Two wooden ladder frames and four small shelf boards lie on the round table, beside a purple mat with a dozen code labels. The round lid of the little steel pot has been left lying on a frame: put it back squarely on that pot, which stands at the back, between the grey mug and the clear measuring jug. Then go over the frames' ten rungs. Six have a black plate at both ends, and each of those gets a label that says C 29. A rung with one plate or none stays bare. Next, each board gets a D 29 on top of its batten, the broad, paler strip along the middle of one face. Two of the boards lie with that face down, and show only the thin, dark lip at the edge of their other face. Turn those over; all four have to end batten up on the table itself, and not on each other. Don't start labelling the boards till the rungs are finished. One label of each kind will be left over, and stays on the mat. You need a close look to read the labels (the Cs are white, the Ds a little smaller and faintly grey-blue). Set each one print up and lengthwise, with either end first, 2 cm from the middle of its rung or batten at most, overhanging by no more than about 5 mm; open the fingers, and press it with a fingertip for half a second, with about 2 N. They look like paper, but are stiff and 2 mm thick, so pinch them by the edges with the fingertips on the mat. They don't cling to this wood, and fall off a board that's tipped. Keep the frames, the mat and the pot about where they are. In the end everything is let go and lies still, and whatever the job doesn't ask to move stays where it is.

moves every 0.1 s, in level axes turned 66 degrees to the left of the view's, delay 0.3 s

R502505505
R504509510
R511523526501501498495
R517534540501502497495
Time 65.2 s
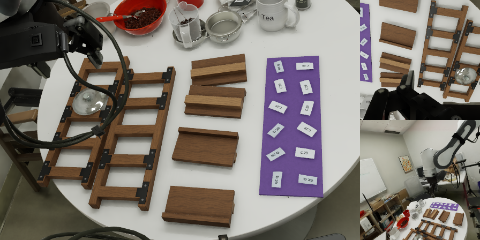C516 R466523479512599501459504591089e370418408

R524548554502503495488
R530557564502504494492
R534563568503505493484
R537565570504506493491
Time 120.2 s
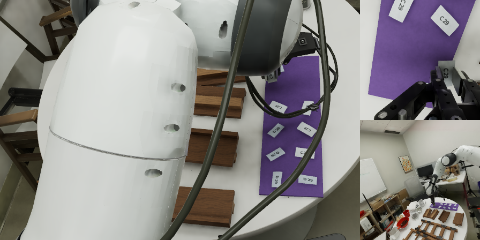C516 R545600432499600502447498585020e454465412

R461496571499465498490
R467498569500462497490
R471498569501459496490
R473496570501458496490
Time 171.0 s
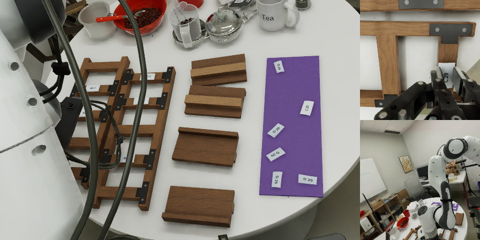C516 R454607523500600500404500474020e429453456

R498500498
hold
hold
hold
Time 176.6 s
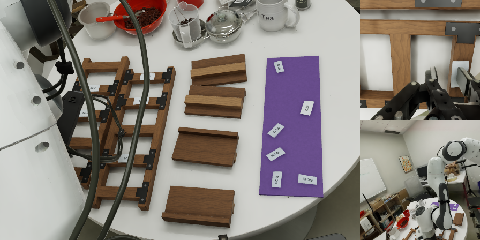C516 R458608525500600499404500473034e431455456

R521465457497501500500
R533475434492501499500
R540483418489502498500
R543487412484502497500
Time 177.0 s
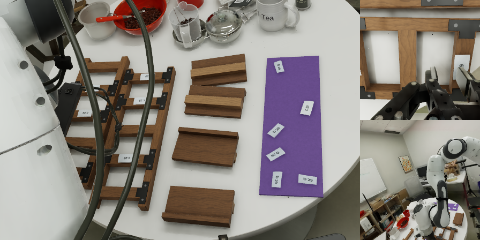C516 R462602524500600498404500473034e431452452

R544488411480502495500
R544487414476502494500
R546485417474502492500
R544486428473502491500
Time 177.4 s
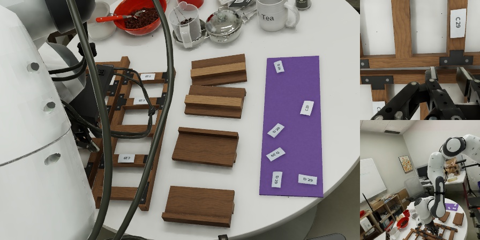C516 R476601501500599485403497477034e433449447

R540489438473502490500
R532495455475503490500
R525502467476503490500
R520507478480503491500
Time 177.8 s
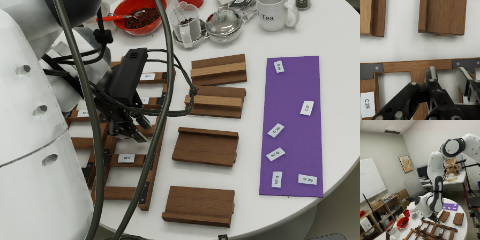C516 R489599476504591459402495479034e433450447

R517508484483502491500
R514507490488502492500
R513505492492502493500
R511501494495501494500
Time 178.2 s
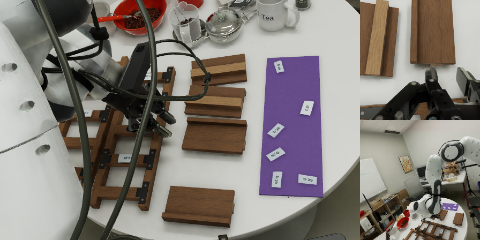C516 R494600467507580441402495481034e434455452

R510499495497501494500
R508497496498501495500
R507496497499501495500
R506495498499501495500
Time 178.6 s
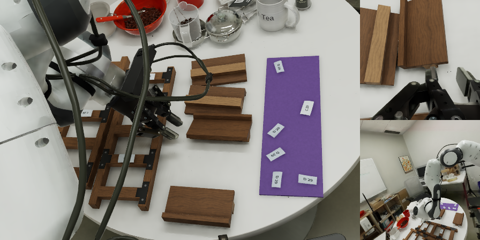C516 R496603465508576436402495482034e435460455

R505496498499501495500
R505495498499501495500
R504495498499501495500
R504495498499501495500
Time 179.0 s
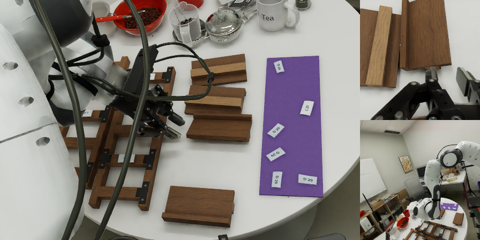C516 R497604465508576436402496482034e436461456

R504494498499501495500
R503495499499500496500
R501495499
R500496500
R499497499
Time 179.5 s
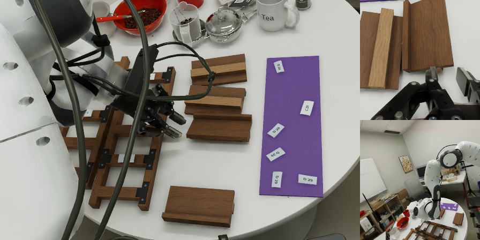C516 R498604464510575435402498483034e436461456

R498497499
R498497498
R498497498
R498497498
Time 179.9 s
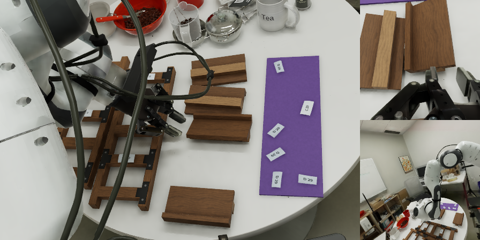C516 R499603465512575435402500483034e435461456

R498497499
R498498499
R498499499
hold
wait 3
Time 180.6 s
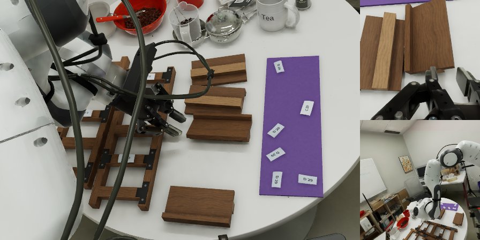C516 R498602464511575435402500483034e435460456

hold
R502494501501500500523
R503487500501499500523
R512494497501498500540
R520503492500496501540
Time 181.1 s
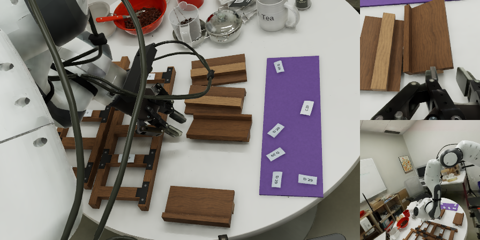C516 R498602464511575435402500483036e435460456

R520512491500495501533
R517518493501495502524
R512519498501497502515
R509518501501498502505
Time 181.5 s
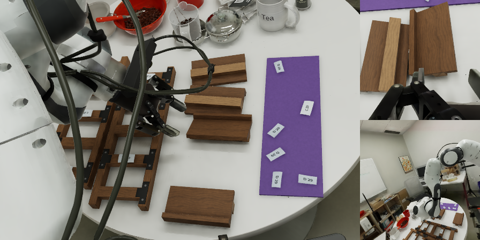C516 R501600463514574434402501481074e435459455

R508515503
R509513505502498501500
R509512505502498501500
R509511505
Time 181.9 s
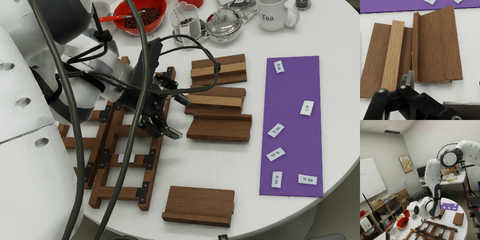C516 R502602461514574434402500479088e436460455

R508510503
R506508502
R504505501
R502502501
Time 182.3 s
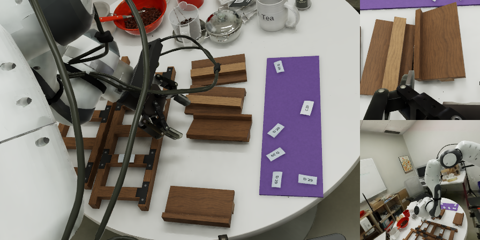C516 R503603462515575435402500478088e436461455

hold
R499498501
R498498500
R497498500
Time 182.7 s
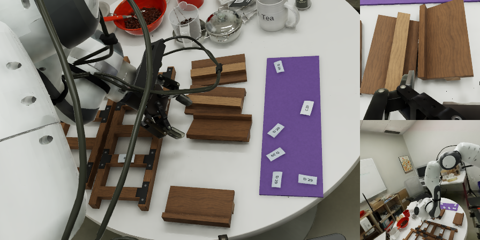C516 R505605462515575436403500477088e437463455

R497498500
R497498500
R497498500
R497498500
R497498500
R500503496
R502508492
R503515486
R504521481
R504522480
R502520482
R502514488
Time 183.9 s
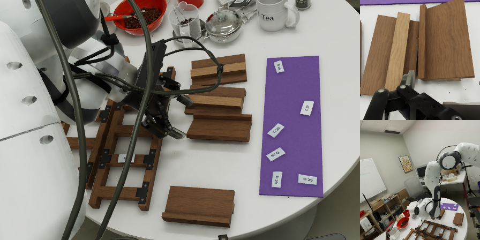C516 R505607460514575436403499478088e438464455

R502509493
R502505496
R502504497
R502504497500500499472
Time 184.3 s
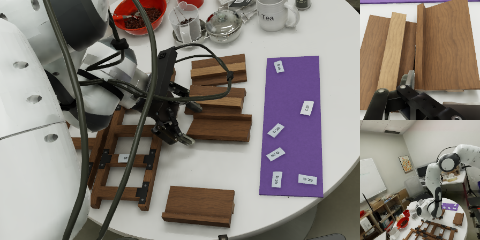C516 R505611457514575436403498477088e439466455

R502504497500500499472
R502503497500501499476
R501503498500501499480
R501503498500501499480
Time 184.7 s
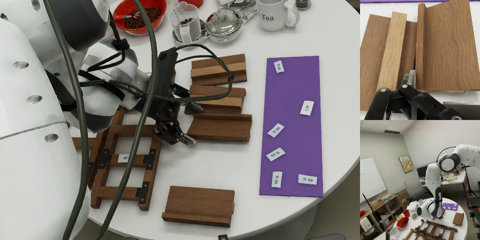C516 R505611456514575436403498477081e439466455

R501503498500501499480
R501495498
R501487498
R501478498504501500490
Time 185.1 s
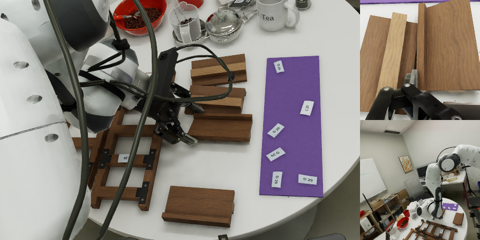C516 R505611456515575436403499477081e440466455

R500470499508501500490
R499460498516503501490
R497451497522504501490
R494443494530506502490
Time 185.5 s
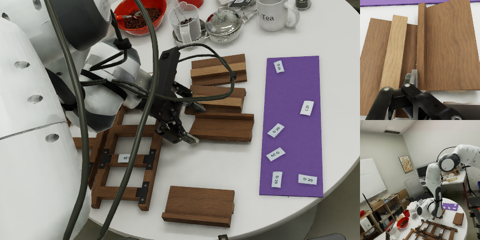C516 R506611456514576437402501478081e440465453

R491438493536506504490
R488435492542507504490
R488435491546507503490
R487442491546507503490
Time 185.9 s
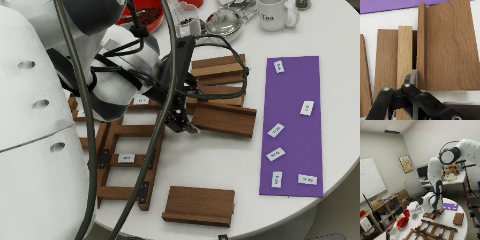C516 R510604455513588454402507484081e439455443

R487454492534504501490
R487464494530503501490
R489471501524501500490
R490477505527501500490
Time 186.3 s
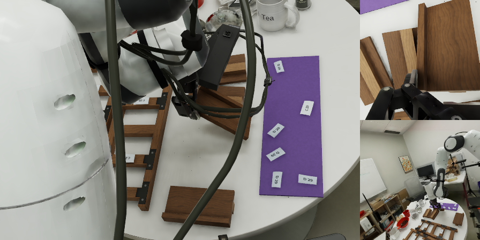C516 R510590452508600497400508499081e436441420

R494480503523501499490
R496484501527502499490
R498488502523501499490
R500492504529502499490
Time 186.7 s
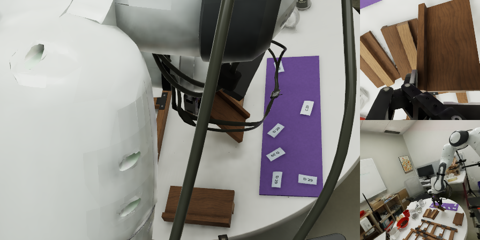C516 R508584450508597524400507507081e433438401

R503495505534503498490
R504499507535503498490
R506502507535504497490
R507505510529503497490
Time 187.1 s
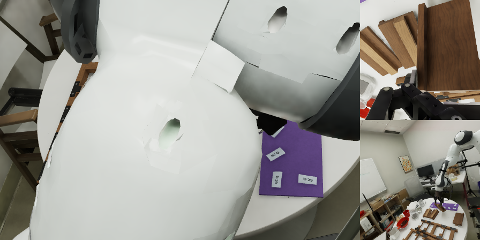C516 R507582447510588547401503514081e431446378

R508504514523502497490
R510499517515500497490
R510495517509498497490
R508493513504497497490
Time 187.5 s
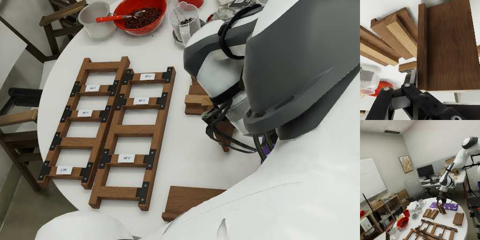C516 R506586445514572568402499521081e428461356

R506493510502496497490
R504494508501496497490
R504494507501496497490
R502495507501496498490
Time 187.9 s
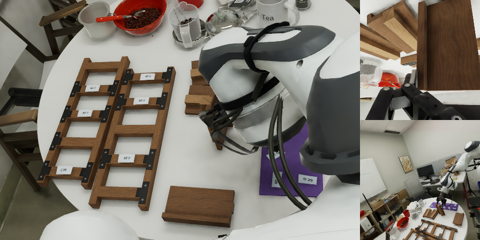C516 R507586447515567573403498523081e427469350

R501497505
R499499503
hold
hold
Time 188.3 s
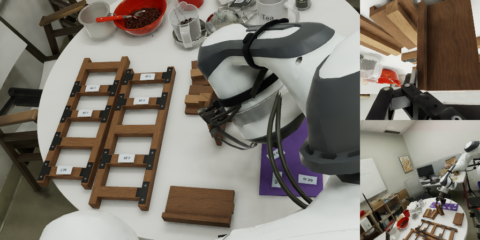C516 R509584449516566574402501520081e427469351

R499500498
R499500498
R499500498
R499501498
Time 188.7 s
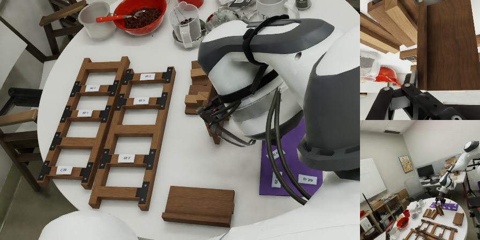C516 R509584449514565574402500519081e428469351

R498501498
R498501498
R498501498
R499501498
R499503498
R499506499
R499508499
R499508500
R500507501
R501506503
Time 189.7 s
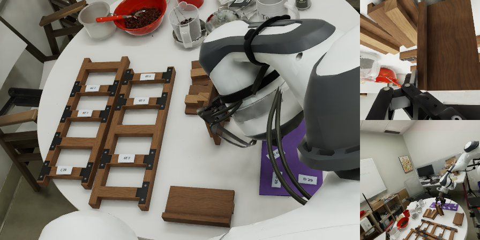C516 R508585448514566574402500519081e428469351

R501504504
R501504504
R501504504500500500514
R501503504500500500508
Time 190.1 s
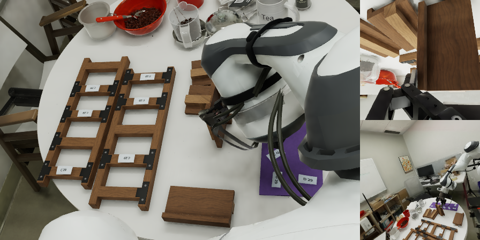C516 R508586448514566574402499519081e428469351

R502503504500500499508
R502502503
R502496499
R502490495
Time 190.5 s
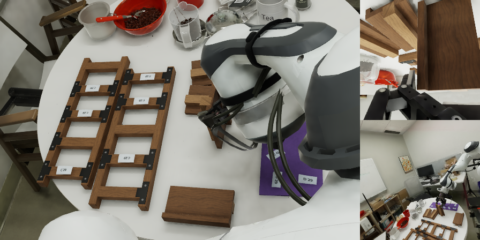C516 R508586448514566574402499519088e428469351

R501477493
R500464492498500499500
R498458492493500499500
R493457492487499500500
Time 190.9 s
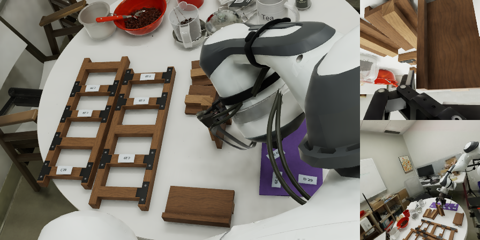C516 R508586449514565574402499519088e428469351

R487469494477498500500
R483481495469498500500
R482492497459497499500
R484497498451497497500
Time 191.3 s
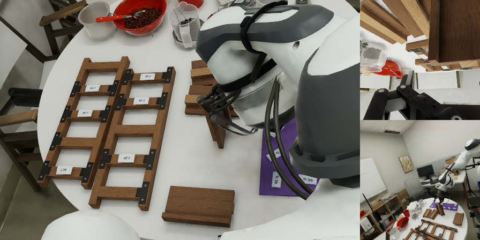C516 R512575449517567572402505518088e427461356

R485501494452497497500
R493489491455498494500
R496483489459499494500
R499479488465500493500
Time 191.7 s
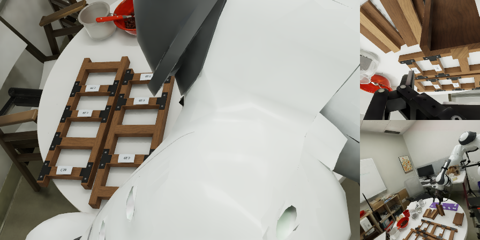C516 R508577452512585552401508510088e429445375

R495485490465500496482
R495489490470501497482
R494494495463500498485
R494500498458499499477
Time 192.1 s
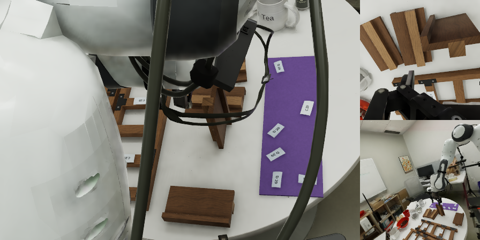C516 R507575453515598516401516498087e426432408

R496504502452498499482
R499509507453498499478
R502516508455498499489
R506522505462499500500
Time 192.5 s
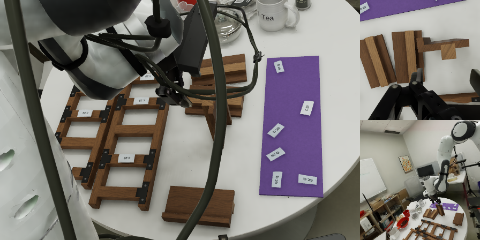C516 R503573453516595473402512485057e422432425

R508525501467500500500
R511522496475501500500
R511517494481502499500
R511511493489502498500
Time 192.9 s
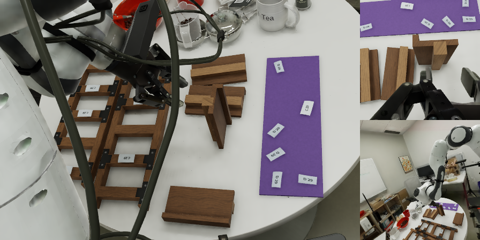C516 R501574457517579441403504477046e426438438

R509506493494502497500
R507502493497502497500
R504500493497502497500
R502500493498502497500
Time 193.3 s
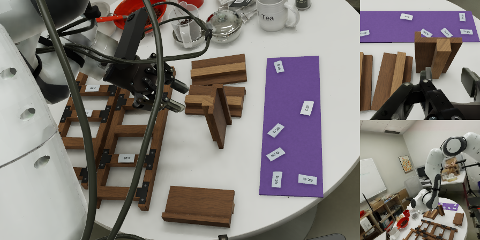C516 R502579458516567428403498476046e431448447

R501501494498502498500
R501502495
R500502496
R501502498
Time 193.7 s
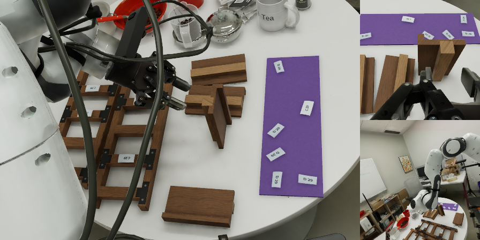C516 R503578457517566427403499477046e432448448

hold
hold
hold
hold
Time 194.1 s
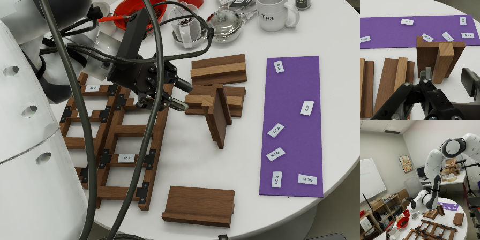C516 R503579456517565426403500478046e432449448

hold
hold
hold
hold
hold
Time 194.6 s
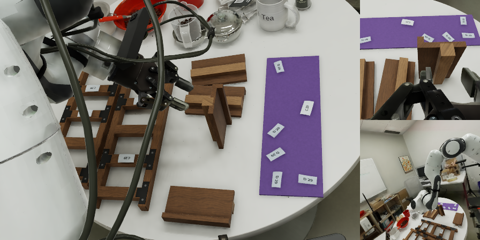C516 R504579456516565426402500478046e432449448

R499503495
R500506488500499500500
R501511481
R501516476
R499517478
R497515482
R497510489
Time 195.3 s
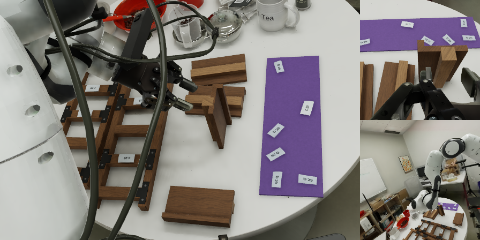C516 R504580452516564425402499478046e433450447

R497506495
R497503498
R498502499
R498502498502498499460
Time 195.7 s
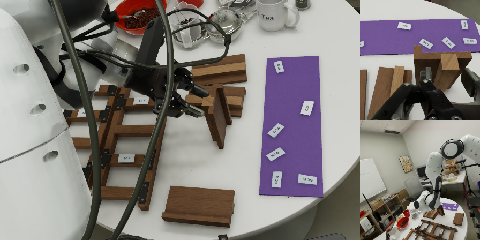C516 R504584448516564425402498478046e435450446

R498502498502499499460
R497501498501499499461
R497499498501499499471
R498496499501499499481
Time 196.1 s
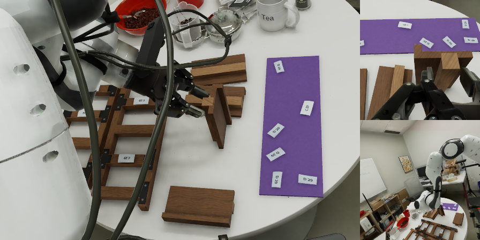C516 R504584448516565426403499477038e435450446

R499496500500499500482
R499491500500500500482
R499485500
R500482500503499501490
